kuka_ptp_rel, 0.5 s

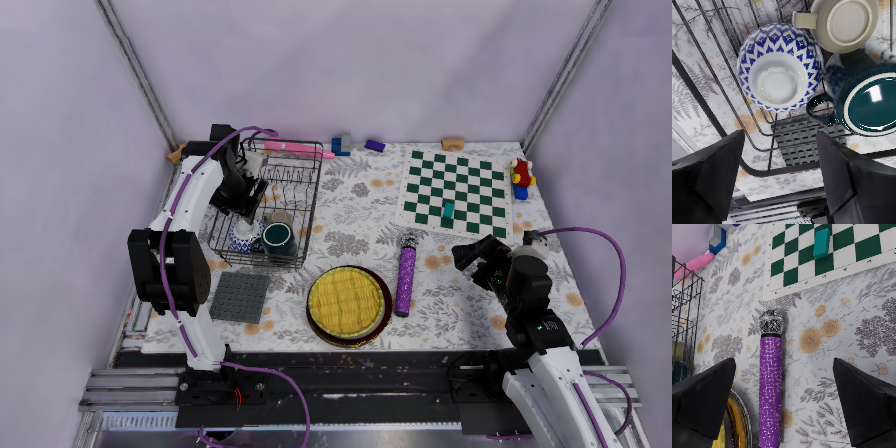R joints 6 26 20 -15 2 40, 247 -260 158, 94 7 -34, -16 -79 -59, 86. L joints -3 104 96 -65 4 20, 373 287 157, 29 -8 -95, -40 -92 -5, 62. Camera -185 50 917, 57 0 -82, -1 -100 0

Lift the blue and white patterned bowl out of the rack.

L: PTP_REL {A1 0.11, A2 -0.07, A3 -3.34, A4 3.37, A5 0.18, A6 0.13}
L: GRIP(62.9)
